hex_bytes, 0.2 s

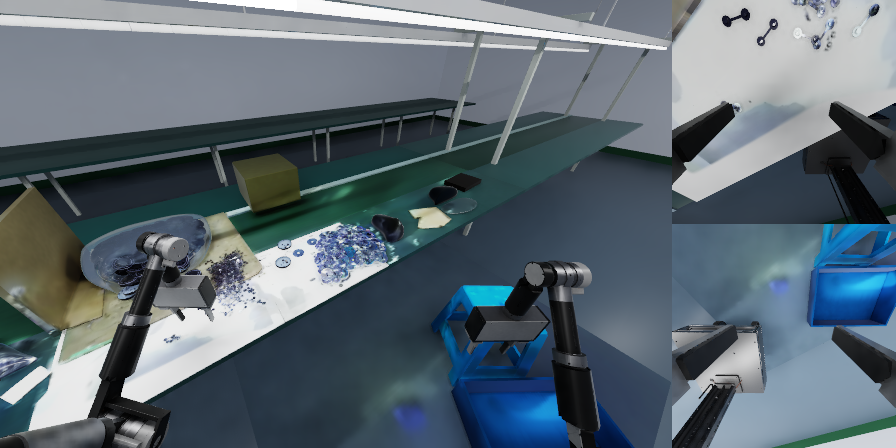R 411 645 313, 1 100 -2, 100 -1 0, 82. L -422 623 399, -1 100 1, 100 1 -1, 82. Base. Camera 700, 0 58 82, 100 0 0

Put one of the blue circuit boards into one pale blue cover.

80080080080080080000F80080080080080080003C8837FE7C1
